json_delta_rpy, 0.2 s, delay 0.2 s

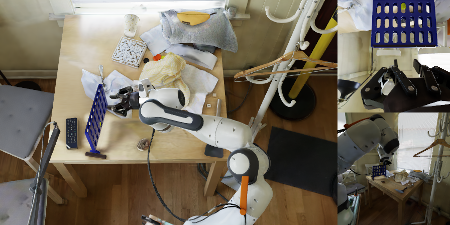R 406 608 312, -17 88 -44, -98 -20 -2, 46. Camera -254 72 1835, 42 17 -89, 38 -93 0

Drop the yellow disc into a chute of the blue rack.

{"arm": {"position": {"x": -0.1, "y": 0.0, "z": -0.5}, "rotation": {"roll": 0.1, "pitch": 0.0, "yaw": 0.0}}}
